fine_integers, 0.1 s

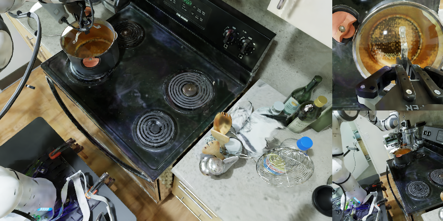R 559 323 176, 1 0 -100, 12 99 0, 14. Camera 208 -416 936, 34 29 -89, 66 -75 1
55939,32344,17570,1923,31260,-10,1373

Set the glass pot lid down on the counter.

55720,32265,20117,1938,31309,-78,22
